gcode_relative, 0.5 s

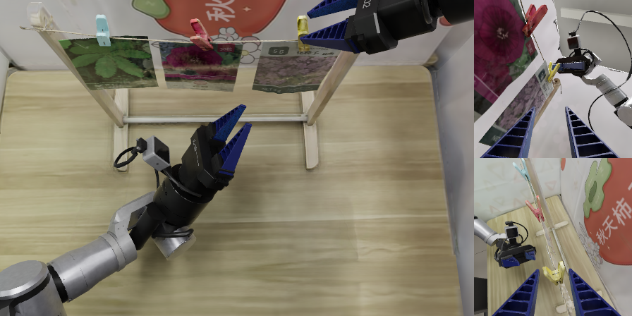R 484 -182 462, 16 75 -65, 92 -34 -17, 39. L 412 -93 327, 48 -52 71, -86 -11 50, 41. Camera 215 -70 954, 21 -2 -98, -7 -100 0

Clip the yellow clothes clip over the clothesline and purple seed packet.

T1 G91 G1 X-33.2 Y-19.7 Z47.7 A4.0 B-1.8 C-0.8 S49.7
T2 G91 G1 X-16.3 Y9.4 Z-6.3 A0.0 B-0.8 C0.1 S42.9
